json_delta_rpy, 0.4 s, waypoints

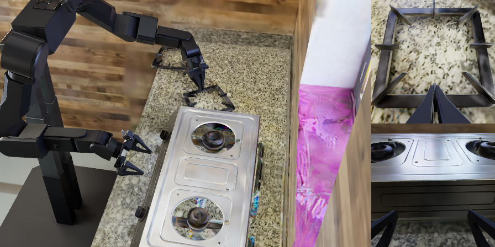R 368 -235 128, 92 -3 -38, -3 -100 0, 99. L 484 312 33, 39 -54 -75, -81 -58 0, 4. Camera 709 -1320 1361, -13 72 -68, 98 18 0

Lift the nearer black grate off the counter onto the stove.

{"right": {"position": {"x": 3.2, "y": 8.1, "z": 10.7}, "rotation": {"roll": 0.0, "pitch": 1.2, "yaw": 2.4}, "grip": 0.92}, "left": {"position": {"x": 0.1, "y": -0.2, "z": 20.7}, "rotation": {"roll": 0.2, "pitch": 0.1, "yaw": -0.1}, "grip": 0.00}}
